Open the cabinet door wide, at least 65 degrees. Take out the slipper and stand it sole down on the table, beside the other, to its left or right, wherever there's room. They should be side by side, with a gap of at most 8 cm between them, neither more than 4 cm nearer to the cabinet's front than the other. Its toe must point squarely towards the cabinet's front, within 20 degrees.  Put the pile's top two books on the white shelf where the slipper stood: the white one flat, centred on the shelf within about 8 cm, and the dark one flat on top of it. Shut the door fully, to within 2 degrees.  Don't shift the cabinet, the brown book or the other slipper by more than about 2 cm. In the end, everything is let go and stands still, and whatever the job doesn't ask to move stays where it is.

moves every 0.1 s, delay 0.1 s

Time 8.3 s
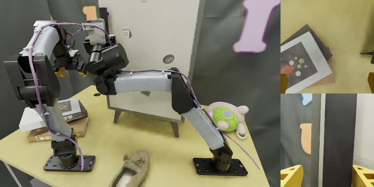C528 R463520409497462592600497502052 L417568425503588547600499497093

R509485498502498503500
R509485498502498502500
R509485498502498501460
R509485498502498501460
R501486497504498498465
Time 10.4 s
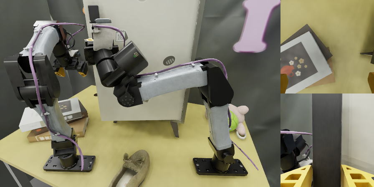C528 R464520377460462583590500543030 L417568425503588547600499497093

R512495453501484500490
R515495452501484500490
R516495453501484501490
R519495454501484501490
R521494455501484501490
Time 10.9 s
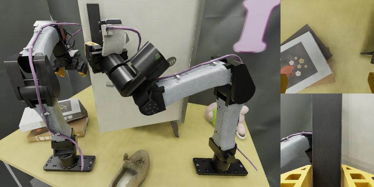C528 R469520360443462572578501562030 L417568425503588547600499497093

R522494456501484501490
R525494457501484501490
R527494458501484501490
R528494459501484501490
R530494461501484501490
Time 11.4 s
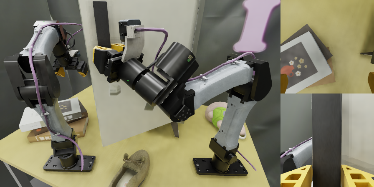C528 R478520344428462558562501578029 L417568425503588547600499497093

R532493463501484501490
R532493464502484502490
R534493466502484502490
R536493468501484502490
R537493469501484502490
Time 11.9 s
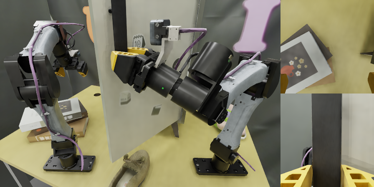C528 R490520330416463540543501590029 L417568425503588547600499497093

R539492471501484502490
R540492473501484502490
R540492475501484503490
R541492477501484503490
R542492479501484503490
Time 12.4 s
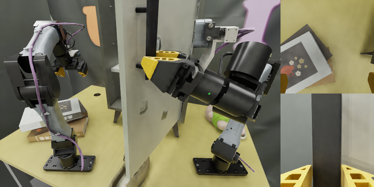C528 R505520319409463520521501598029 L417568425503588547600499497093

R542492481501485503490
R544491483501485503490
R544491485500485503490
R542491487500486503490
R531491492500490503490
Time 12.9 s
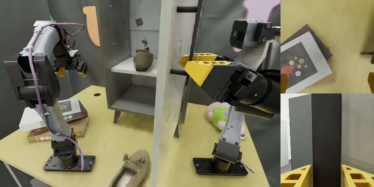C528 R522520312407463499498501600029 L417568425503588547600499497093

R526491494500492504490
R523490496500493504490
R524490496500493504490
R521491496500494504490
R518491497501496504490
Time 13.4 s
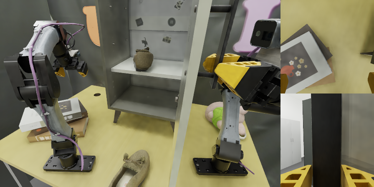C528 R531520310408464488487501599029 L417568425503588547600499497093

R515491497500497504490
R514491498500497504490
R514490499500497504490
R514490500500497504490
R513490499500498504490
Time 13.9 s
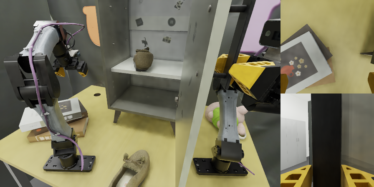C528 R535520309408464483481501598029 L417568425503588547600499497093

R510490499500499504490
R507489501499500504490
R505489503499501504490
R505488503499501504490
R505488503499501504490
R505488503499501504490
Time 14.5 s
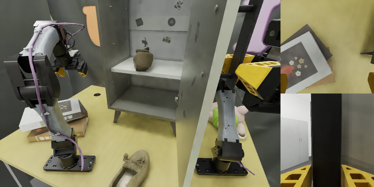C528 R537520309409464481479501598029 L417568425503588547600499497093

R504489503499501504490
R504489503499501504490
R504488503499501504490
R504488503499501504490
R503489503499501505490
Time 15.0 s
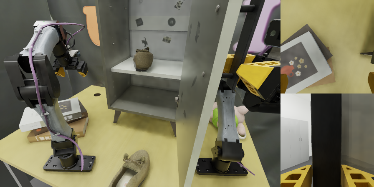C528 R537520309409464481479501598029 L417568425503588547600499497093

R503489503499501505490
R503489503499501505490
R502489503499501504521 L512493493502500500500
R502489503499501504521 L523486487505501501500
R502489503498501504519 L533480480507501501500
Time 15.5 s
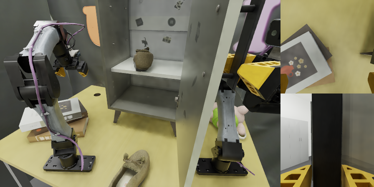C528 R538518308411460478479495598049 L420568425503588548600499495093

R499495509493502499500 L525481480507499501500
R498497511491501497500 L522481478507497500500
R497500511492501495500 L522483477507497500500
R497502509494501495500 L529482475508499500500
R497505506495501495500 L520484478507498499500
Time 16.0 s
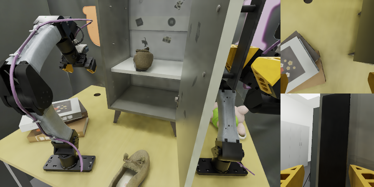C528 R538515308412457480479497598049 L435559418507581558599500488093

R497506503497501495500 L518483478507497498500
R497505502498501497500 L519483480507497497500
R498504501 L527479478509499497500
R499502500 L516481483508497497500
R499502499 L514479486509496496500
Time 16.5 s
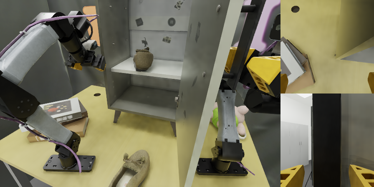C528 R538516309410460482480501598049 L449554410515575564598498479093

R500502499 L516479489509495496500
L526477487510499496500
L529478492510498496500
L529482498509495497500
L530484502509494498500
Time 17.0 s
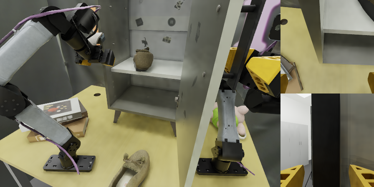C528 R538516309410460482480502598049 L461546404525566571596494472093

L522488505507494499500
L522488506507493499500
R500502499 L526487507508493499500
R500502498 L534484505510495498500
R500502498 L526489506508495499500
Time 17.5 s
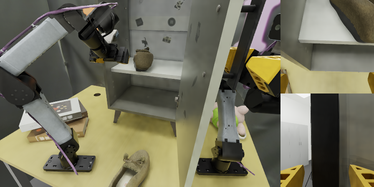C528 R538516310410460482480502598049 L476544404525563574596496471093

R500502498 L526490509509493499500
L530487511510492498500
L537485512512493497500
L531488512510493498500
L525490514510492497500
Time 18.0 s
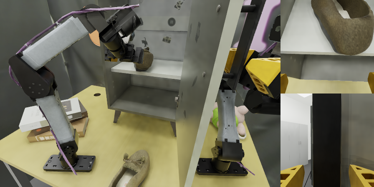C528 R538517309410460482480501598049 L490544406521558578596502474093

L520487515510492496500
L518487514510492496500
L517489513509493497500
L515490511508494497500
L511491510507494497500
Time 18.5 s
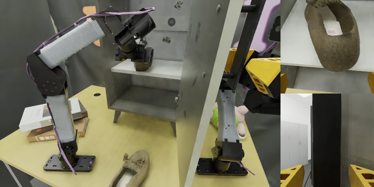C528 R538517309410460482480501598049 L497543411516553583598503479093

L510490508507495497500
L509490507507495497500
L510491507506495498500
L510492507506495498500
L508493506505496498500
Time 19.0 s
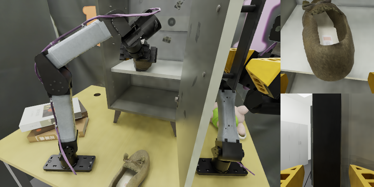C528 R538517309410460482480501598049 L501542413515550585598502482093

L504495504505496499500
L502493503504497498500
L502493503504497498500
L502494503504497498500
L502494503504497498500
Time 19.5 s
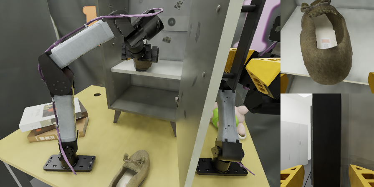C528 R538517309410460482480501598049 L501542413514549586599502483093

L502496502503498499500
L502497501
L500498501
hold
hold
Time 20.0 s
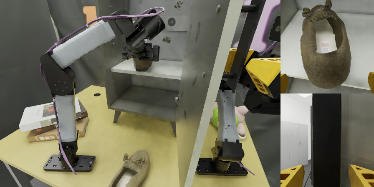C528 R538517309410460482480501598049 L502541414512546588599501485093

hold
hold
L501502506
L501503513500502500500
L502505519
L502508523499504502500
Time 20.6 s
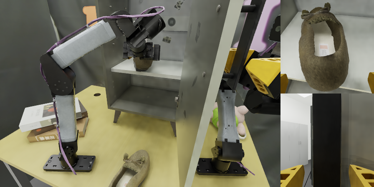C528 R538517309410460482480501598049 L503541416512545589599501486093

L501512518498505501500
L501516512498505500500
L501519507498505499500
L500517506499505498500
L499511506499504497500
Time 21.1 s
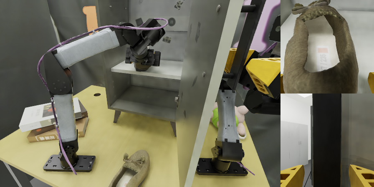C528 R538517309410460482480501598049 L504550422511546588599504485093

L498506505499504496500
L498500503499503496500
L497499501499503497500
L496498500499503498500
L496498499498503498500
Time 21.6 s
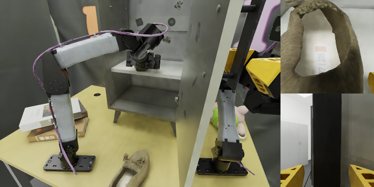C528 R538517309410460482480501598049 L505551423513545588599503485093

L495499499498503499494
L495499499498503499494
L496499499499503499488
L498500499499502500488
L500501500499501500488
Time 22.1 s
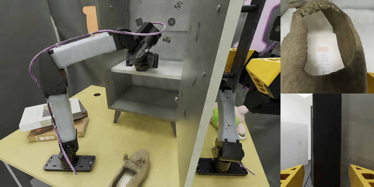C528 R538517309410460482480501598049 L504551423515546588598501482084

L500501500499501500494
L500501500499501500494
L500495498499501500494
L500489495500500500504
L500482493
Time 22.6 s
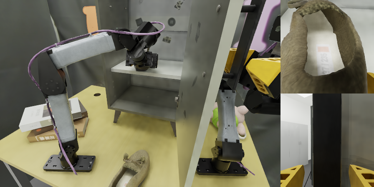C528 R538517309410460482480501598049 L504551423516547587598501481084

L500477491
L501483494
L502494496
L503502497500498503500
L503502499501498502500
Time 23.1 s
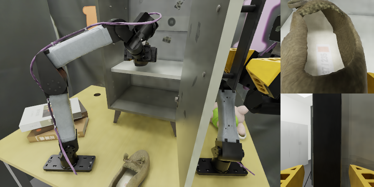C528 R538517309410460482480501598049 L502545422517547586598500480084

L504499499
L504498499
L503498499
L501497501502497500500
L497495502502497500500
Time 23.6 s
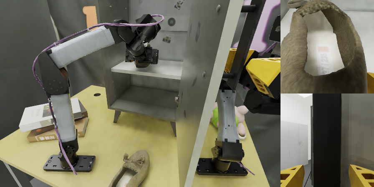C528 R538517309410460482480501598049 L504546421518548586598501480084

L496495502502497500500
L496497501
L497499501
hold
hold
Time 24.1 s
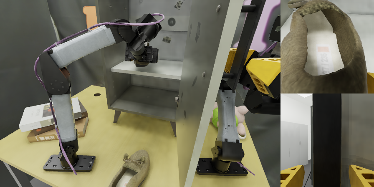C528 R538517309410460482480501598049 L503545421515546587598501482084

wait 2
L500496485500502499500
L500492471501504498500
L499488458502506496500
L495487466502504495500
L487486467502503494500
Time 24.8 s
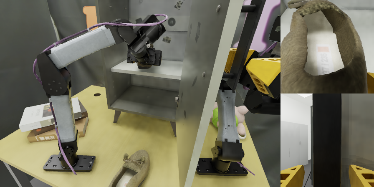C528 R538517309410460482480501598049 L508544410523546586597500474084

L484488466502503495500
L485492460502504496500
L488498467501504498500
L488503468501503499500
L487506467502503499500
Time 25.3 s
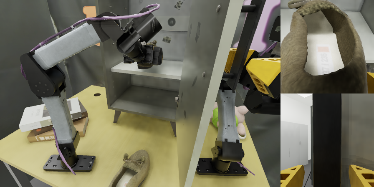C528 R538517309410460482480501598049 L506540396532542585594493467084

L487506461502505499500
L487504469501504499500
L486505473501504498500
L485509472501504498500
L485512464502507498500
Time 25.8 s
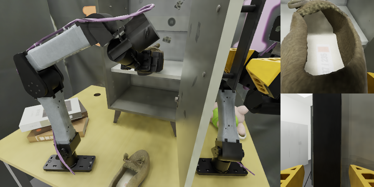C528 R538517309410460482480501598049 L506542381542540581590491458084

L487509472501505499500
L488512475501504499500
L488516475500504499500
L487521470500506500500
L488517476500505500500
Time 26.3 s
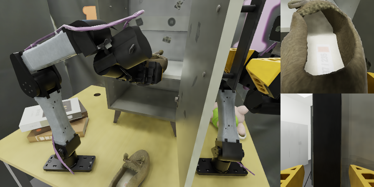C528 R538517309410460482480501598049 L505546365554540574583486447084

L487518480500504500500
L486522480500504500500
L486527474500506501500
L487522481500504501500
L487523484500502501500
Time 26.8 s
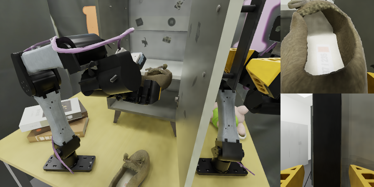C528 R538517309410460482480501598049 L504555351562542566577482439084

L486527485500502502500
L485534480501504503500
L487528487502503504500
L486528488502502503500
L486531486501501503500
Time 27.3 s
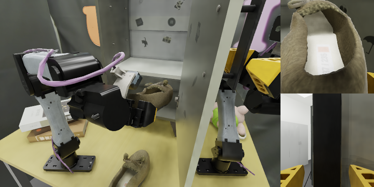C528 R538517309410460482480501598049 L502563342566544561574480436084

L485539481502503505500
L487533487503502505500
L488536487503501507500
L488539485503501507500
L486545480503501509500
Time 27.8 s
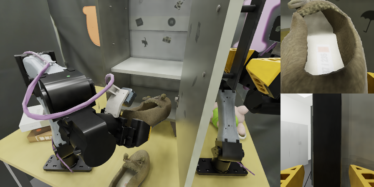C528 R538517309410460482480501598049 L499573333568545557571478433084

L487539486503501509500
L488538485501499510500
L487537483501499511500
L487542477501499512500
L487535483502499512500
